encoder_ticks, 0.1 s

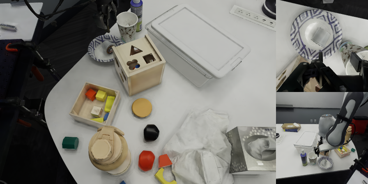R joints 24 32 1 -135 1 170 48, 454 217 132, 4 4 -100, 42 91 5, 59. Camera 530 -327 612, 2 46 -89, 100 -6 0
2326,2409,2055,508,2060,3986,2589,59

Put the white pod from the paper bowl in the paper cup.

2339,2394,2047,447,2126,4038,2684,59
